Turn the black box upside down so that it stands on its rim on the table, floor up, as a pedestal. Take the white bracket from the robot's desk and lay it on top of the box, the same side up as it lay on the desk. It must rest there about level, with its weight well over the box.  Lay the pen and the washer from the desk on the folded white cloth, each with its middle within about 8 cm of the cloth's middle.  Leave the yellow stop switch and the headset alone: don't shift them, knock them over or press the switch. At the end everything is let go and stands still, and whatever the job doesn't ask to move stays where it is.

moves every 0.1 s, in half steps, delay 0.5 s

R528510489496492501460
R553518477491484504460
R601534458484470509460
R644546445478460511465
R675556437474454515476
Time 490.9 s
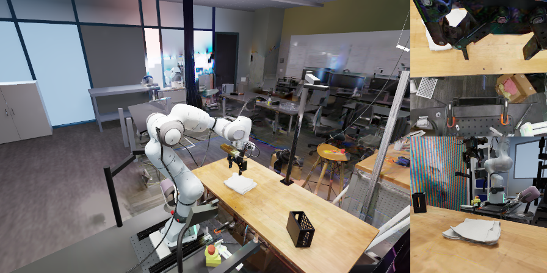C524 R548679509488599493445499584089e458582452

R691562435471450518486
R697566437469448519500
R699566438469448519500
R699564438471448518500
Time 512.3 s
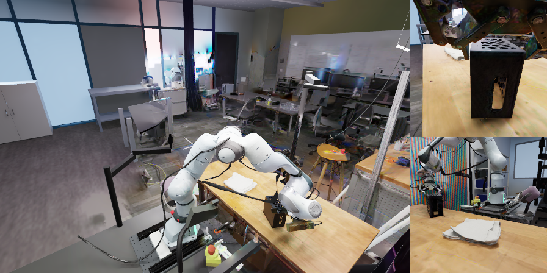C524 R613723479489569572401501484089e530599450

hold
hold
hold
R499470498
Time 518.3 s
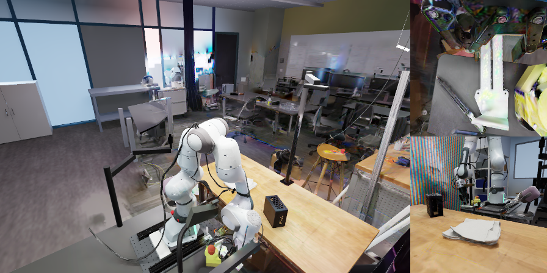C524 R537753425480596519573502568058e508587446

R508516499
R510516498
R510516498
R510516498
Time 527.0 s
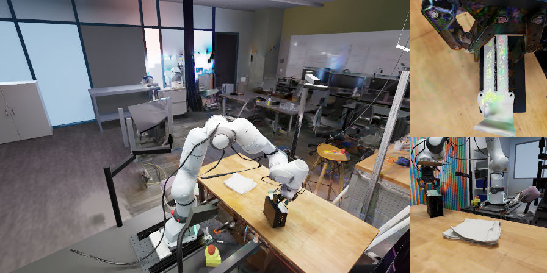C524 R615717483495596527598501518062e519590463

R496496500
R497494499
R497494497
R497496497
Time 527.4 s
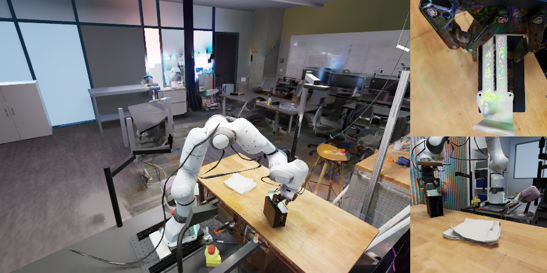C524 R615718483494596527598501518064e519590463

hold
hold
hold
hold
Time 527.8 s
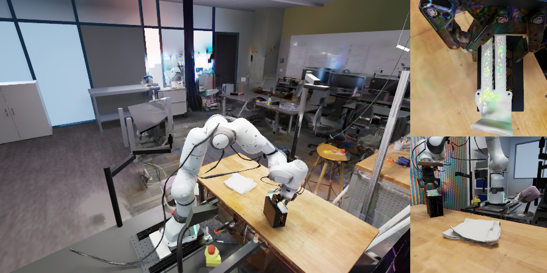C524 R614717483494596527598501518064e518589463

hold
hold
hold
R502474499
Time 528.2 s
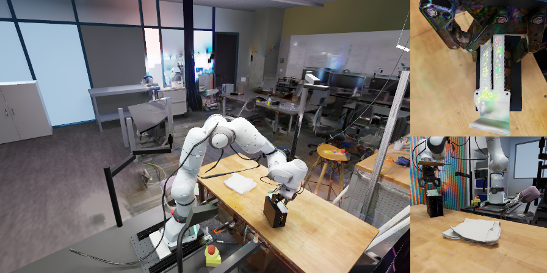C524 R614717483494596527598501519064e517589463

R503448497
R477424485503486501500
R449408475504472505500
R413426459508452510500
R386452446509440512500
R365484437510432513500
R355508433508428514500
R350530431506426515476
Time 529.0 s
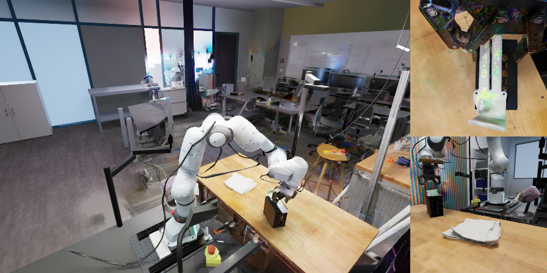C524 R612710482494596527597500524064e513587463

R347542429505424513476
R348562431505426513479
R350574432505428513490
R358590434504432511500
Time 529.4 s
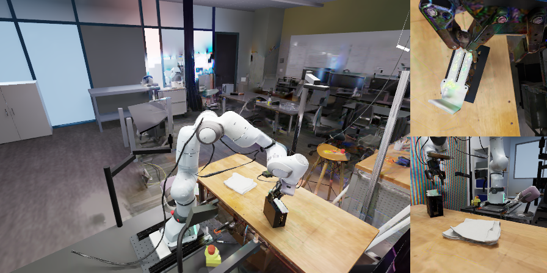C524 R596704475480594529584501553064e505583463

R367600437504436509500
R376608437503440507500
R381614438504442509500
R395612436503448507500
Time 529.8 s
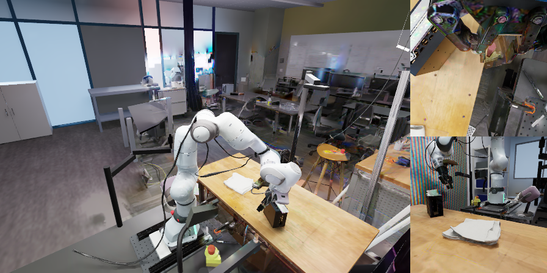C524 R574713466465591523559502581040e502582462

R408606437503456507500
R436584446502468506500
R456564455501476504500
R481540469501484502500
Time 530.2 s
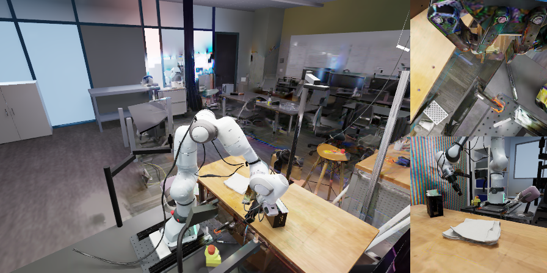C524 R554728459455588513531501595040e503583461

R496522478499490503500
R503512481498494501500
R506508483
R509508484
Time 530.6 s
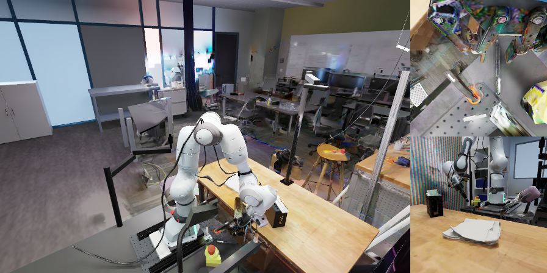C524 R542740453451587507514500599040e507584459

R506508483
R506508487
R505508491
R507506497
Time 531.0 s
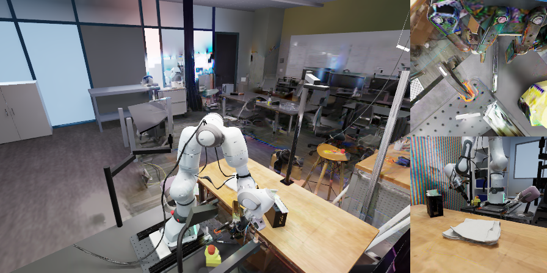C524 R539743451451587506511499599040e509585458

R507504502
R505500502
hold
hold
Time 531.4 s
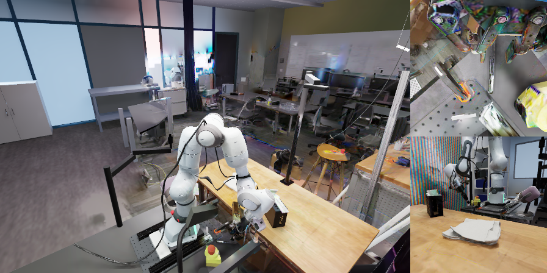C524 R539744449451587505509500600040e510585458

hold
hold
hold
hold
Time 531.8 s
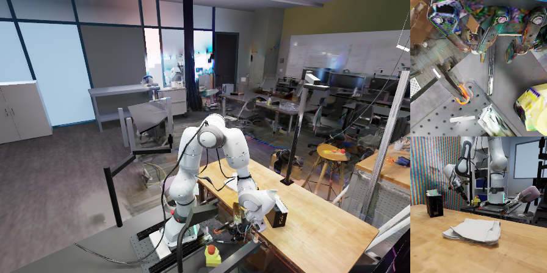C524 R540745449450587505508499600040e511586457

hold
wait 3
R483516500
R468534500
R459550499
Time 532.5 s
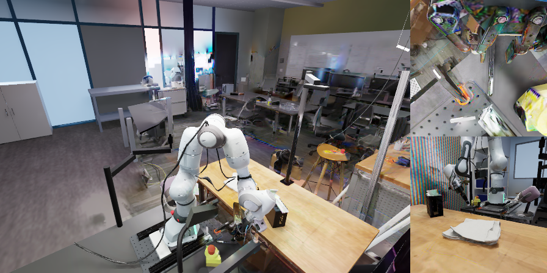C524 R540745449451587505509500600040e511586457

R457564500
R468556500
R478544498
R488534496
R491526495
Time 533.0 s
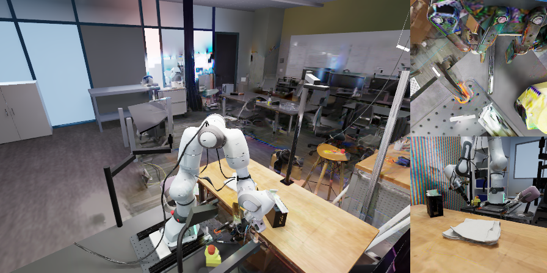C524 R538747450450586504509500600040e513587457

R493520494499500498460
R494516496499500498460
R496514495499500498463
R499512496499500496474
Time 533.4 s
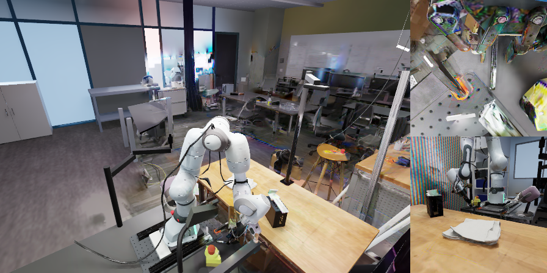C524 R534753450449586505509500600040e517589456

R499512496499500496484
R499510496499500496491
R499510496500500496491
R499510496500500496491
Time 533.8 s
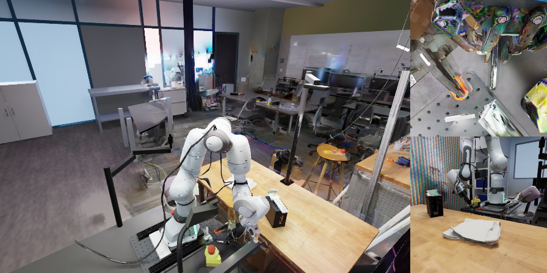C524 R533754450449586505509500600016e518590455

R499510496
R499510496
R499510496
R499510496
R508492482
R518476469
R533450474
R547424488
R546420501
R539424512
R522446517504496500491
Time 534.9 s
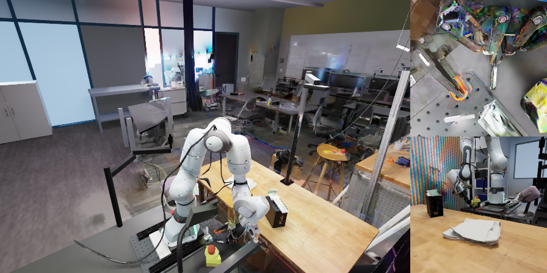C524 R533754449449586504509501600009e517589456

R510464520505498502491
R501478519505498502491
R500484517506500504491
R500486517505500502491
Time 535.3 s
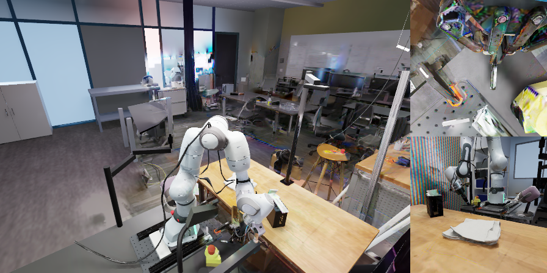C524 R540746446451587503510502599009e513587456

R500486517507500502491
R503486514507498502491
R503488507
R501492504
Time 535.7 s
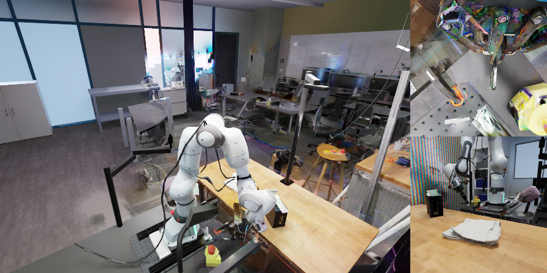C524 R541743446451587502509503600009e510585457

hold
hold
hold
hold
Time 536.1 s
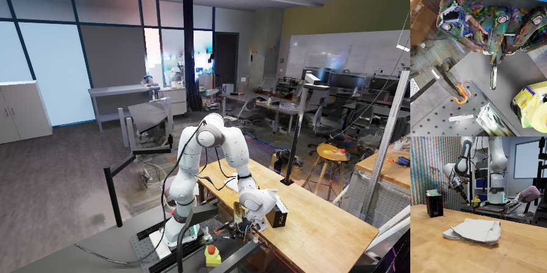C524 R541742448450586504509500600009e509585458

hold
hold
hold
hold
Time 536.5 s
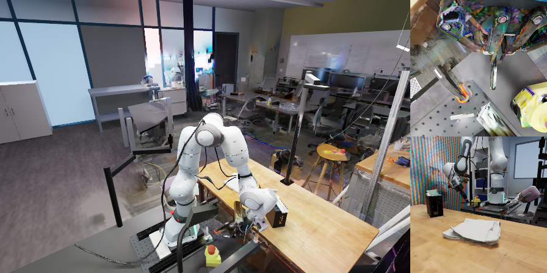C524 R541741448450587505508500600009e509585458

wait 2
R513490521500496500491
R528480543499492498491
R551462585499482498491
R568446617499476496491
R571446646499472496491
R565450659496470495491
R549466668496468495491
R536480671497468497491
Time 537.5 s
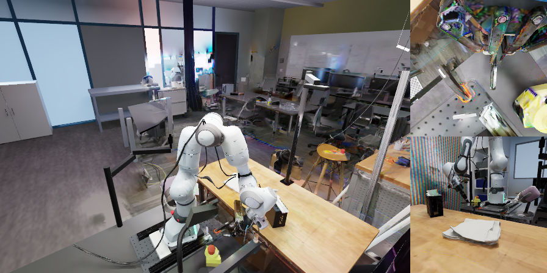C524 R543740453450586504505498600009e508585460

R527492672497468497491
R526500673497470499491
R526506675497470499491
R527510676497470499491
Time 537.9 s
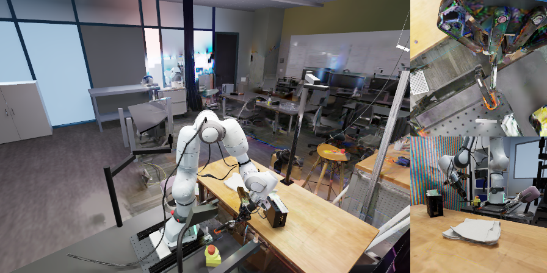C524 R552733477452588495486498599009e507584467

R530512678497470499491
R534514678496468500491
R538516677495468498491
R539518678495468498491
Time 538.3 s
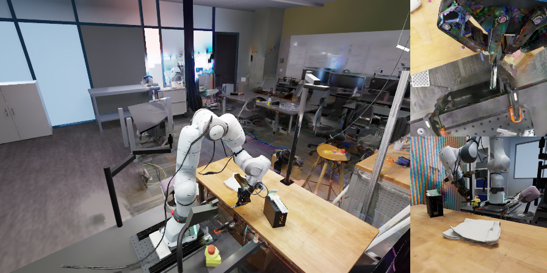C524 R554730504457589487467498594009e509585475

R539518680495468498491
R540518682494468496491
R542524675496470495491
R541532669496472495491
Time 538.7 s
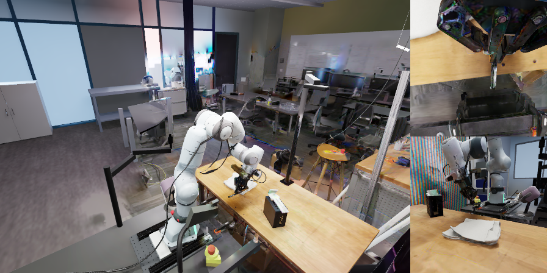C524 R555730528460590481452497587009e514589482

R540548639494480496491
R541564613494488496491
R540572579494496496491
R539576555494502496491
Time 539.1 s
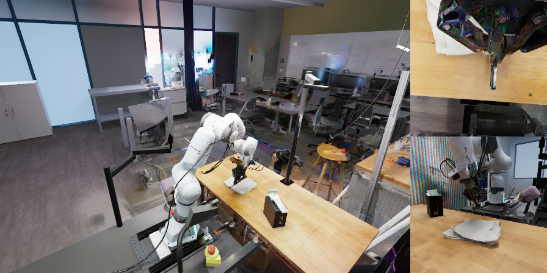C524 R557729557467591474433497575009e523599495

R537564533494504496491
R532552520493504494491
R528534510495504493529
R524520507495504493529
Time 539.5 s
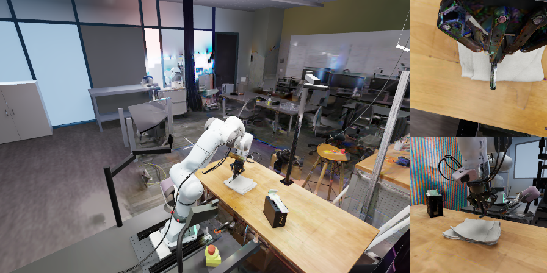C524 R558735576470591471425497566009e528611505

R524512506494504491528
R521508505494504491518
R520508503494504491508
R520510501494504491500
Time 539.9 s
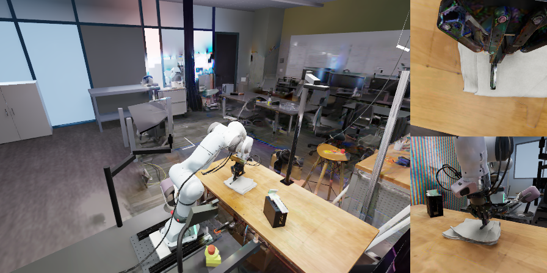C524 R560743579469590470425496567010e531618510

R515510500495502493500
R509508501
R505504502
hold
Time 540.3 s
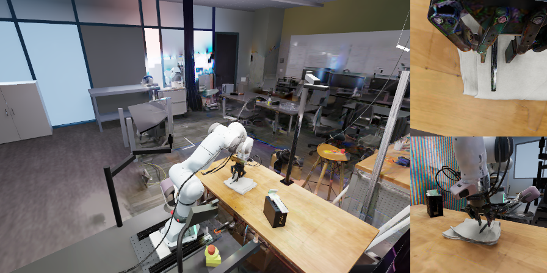C524 R561743580469590470426497567038e532619510

hold
hold
hold
hold
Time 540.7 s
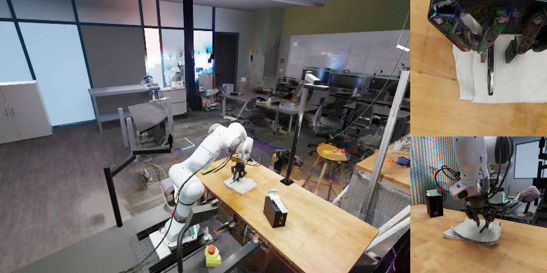C524 R563744580472591469426500568038e532620511

hold
hold
R499472498
R497442499
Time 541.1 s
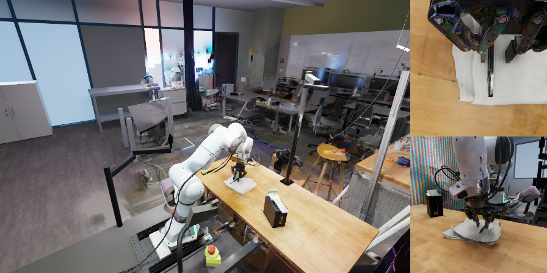C524 R563744580472591469426501568038e532621511

R463422482497498503500
R424408470494496507500
R374428449492494512500
R341456430488494513500
R322480414484494515500
R316492405484494513500
R318494404484494513505
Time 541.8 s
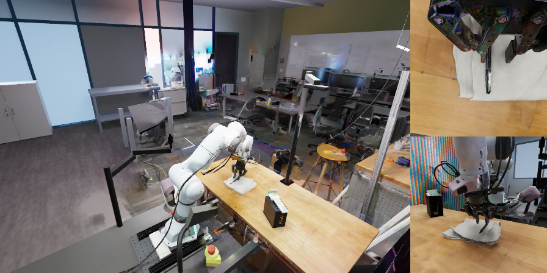C524 R561737580471590466426501567038e530617510

R320494406485494512505
R331500406489496511500
R339508403490498508500
R360520403496500506500
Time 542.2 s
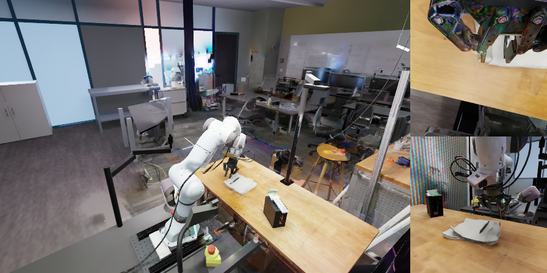C524 R538733572466584458422501563038e524609508

R380528404497502503500
R401536404
R414542403
R423548404
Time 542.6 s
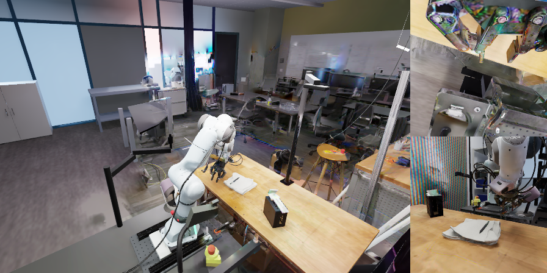C524 R513734560463577448419501559043e518603507

R426550405504504499500
R438540419504504499500
R450532434505504496500
R467516459505506496500
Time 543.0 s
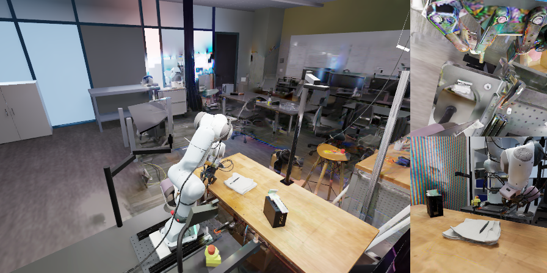C524 R497740547461574445418500558043e514600506

R480504478505506496500
R489496489505504496500
R493494492505504496500
R493494492505504496500
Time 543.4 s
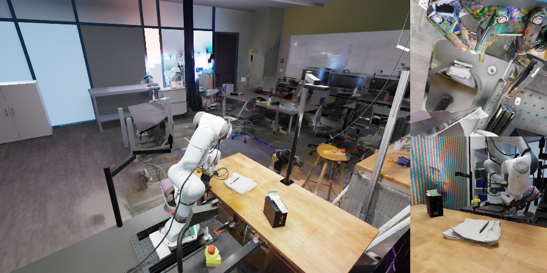C524 R488747535461574444418500557043e513599506

R491494493506504498500
R493494492
R495494493
R499496496
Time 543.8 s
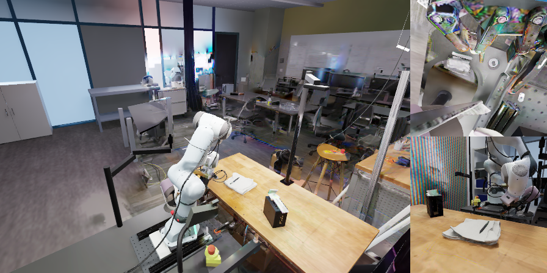C524 R487749534461574445418500557043e512598505

hold
hold
hold
hold
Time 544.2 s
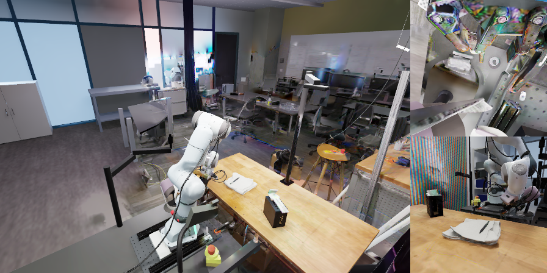C524 R486748533462575447419500559043e511597504

hold
hold
hold
hold
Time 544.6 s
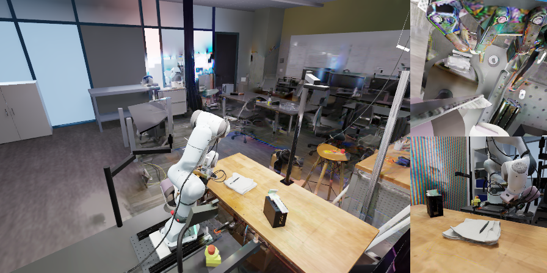C524 R486748532462576447419501559043e510596503

R499502503
R496502501
R496504501
R496504501
R499504503
hold
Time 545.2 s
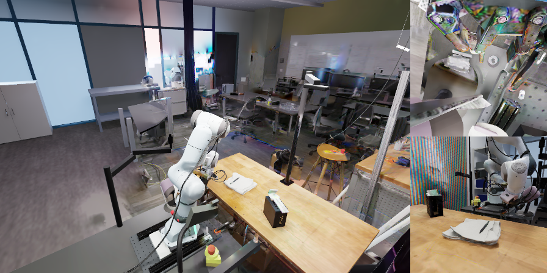C524 R486748532462576447419500559043e510596503

R501502504
R500508494
R496516480
R492522473
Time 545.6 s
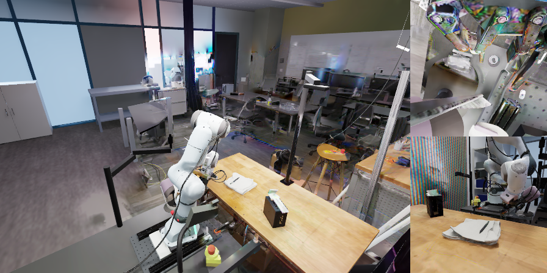C524 R486748532461576447419500559043e510596503

R489526466
R491526467
R495524470
R499522477
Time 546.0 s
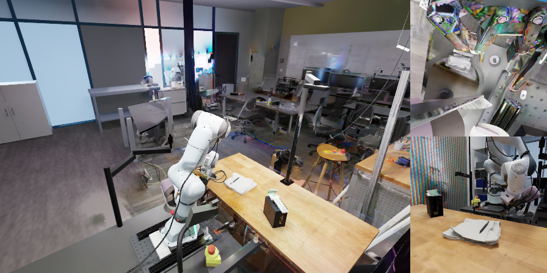C524 R485748532461575447419499559043e511597504

R503520481
R507518484498498494500
R509518486498496494500
R510516487498496494500
